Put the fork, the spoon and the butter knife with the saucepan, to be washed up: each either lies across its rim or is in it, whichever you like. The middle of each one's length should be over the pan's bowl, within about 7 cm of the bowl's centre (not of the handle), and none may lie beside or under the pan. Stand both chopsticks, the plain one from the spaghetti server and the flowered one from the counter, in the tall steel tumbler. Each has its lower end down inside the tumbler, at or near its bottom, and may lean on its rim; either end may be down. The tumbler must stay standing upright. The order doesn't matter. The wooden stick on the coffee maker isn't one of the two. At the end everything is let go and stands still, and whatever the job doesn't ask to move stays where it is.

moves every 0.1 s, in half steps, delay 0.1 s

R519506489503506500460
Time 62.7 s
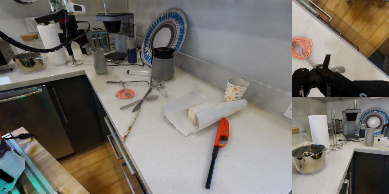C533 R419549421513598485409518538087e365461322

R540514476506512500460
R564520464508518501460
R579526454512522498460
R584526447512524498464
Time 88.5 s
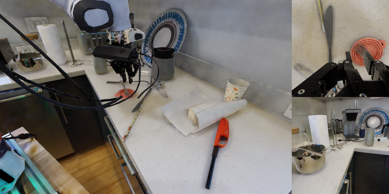C533 R481569394506599513407501538027e381462328

R557506509
R552506508501496502500
R546506511500496503500
R542504512
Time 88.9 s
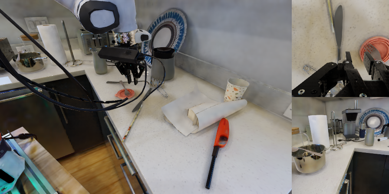C533 R486570393506599512408501540027e384463330

R539504514500496503500
R536504514
R534504513
R527504514501494504500
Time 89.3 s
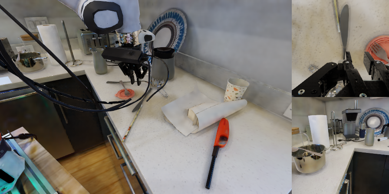C533 R490570392507599512409501541027e386463331

R523504515501494504500
R519504516501494504500
R516502518501492504500
R516502518500492503500
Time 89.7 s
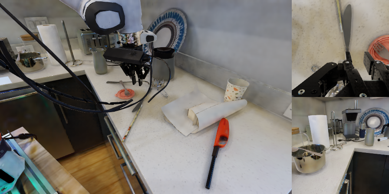C533 R491570391507599512409501542027e387463332

R516502518500492503500
R513502515500494503500
R510502512
R505500509
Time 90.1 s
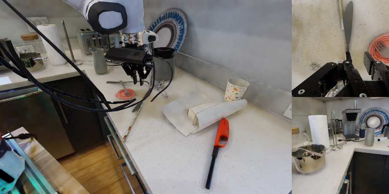C533 R493570393506599513408500540027e388464334

R501500504
hold
R496496498
R495496497
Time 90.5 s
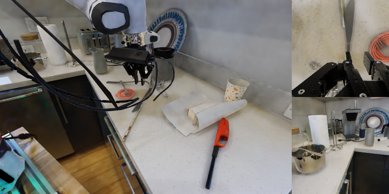C533 R493571394505599512408500539027e390464335

R496496498
R496498498
R496498498
R496498498
R496498498
R496498498
R496498498
R495500497
R495502497
R495502497
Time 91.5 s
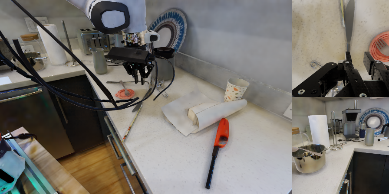C533 R493570394505599513408500539027e389464334

R496502498
hold
hold
hold
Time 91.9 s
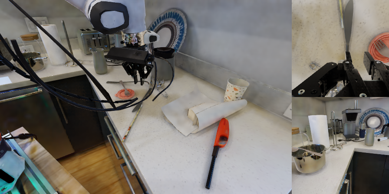C533 R493570393505599513408500539027e389464334

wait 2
R510518512
R517536523
R525556536
R536574548
R540582550500502500500
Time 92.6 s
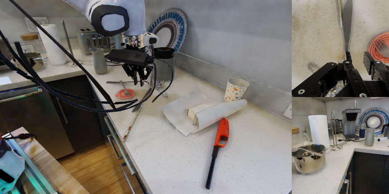C533 R493575396505599513408499539027e391465337

R543582550
R541574542
R540566534
R533562527
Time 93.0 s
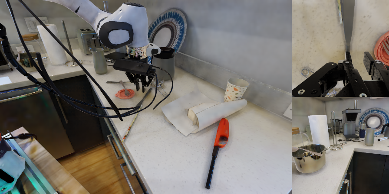C533 R495584400504599512409499541027e396468342

R529560522
R526554518
R524550516
R524536513
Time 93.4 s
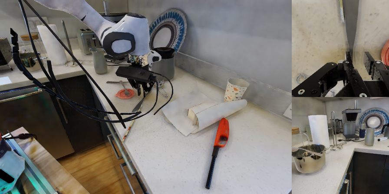C533 R496593401504599512409499541027e400471346

R523524512
R522514510
R522508510
R522506510
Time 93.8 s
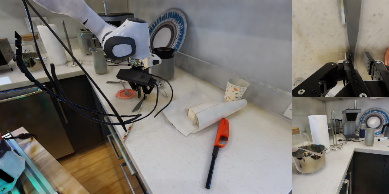C533 R496594402504599512409499541027e401472347

R519508510
R514508507500500497473
R508508503499500498473
R503504503500500500475
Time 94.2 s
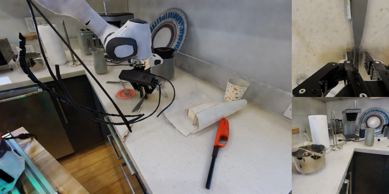C533 R499595403505599513408500540019e402473348

R497500500500500500485
R496500498500500500489
R496500498500500500489
R496500498500500500489
